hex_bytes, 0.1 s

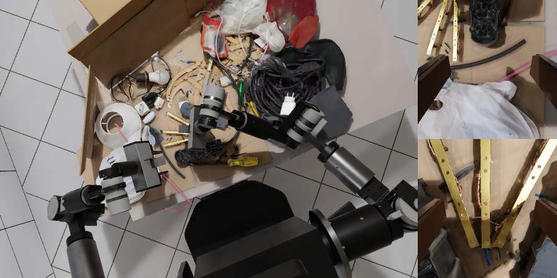R -67 1378 126, -20 98 1, 5 1 100, 65. L -158 1260 15, 33 94 9, 29 -1 -96, 60. Camera 1419, 0 100 7, 100 0 0

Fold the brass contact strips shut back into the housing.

7FC7FF82F7F87F08001E4800800800800800800304
